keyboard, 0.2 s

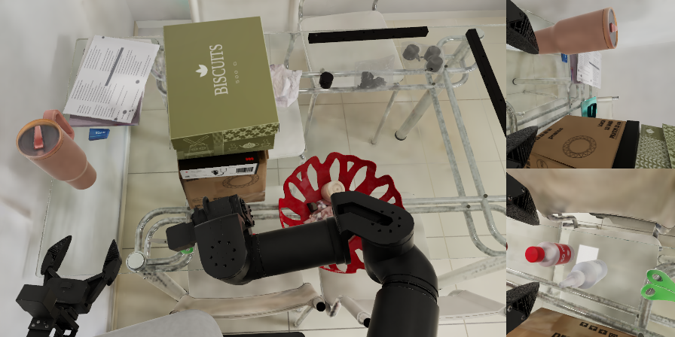R -8 942 227, 20 98 6, -26 0 97, 75. L -349 849 213, 9 29 95, 100 0 -9, 92. Camera 1053, 0 92 40, 100 0 0

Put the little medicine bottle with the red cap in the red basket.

R> d4 f18 w1 x1
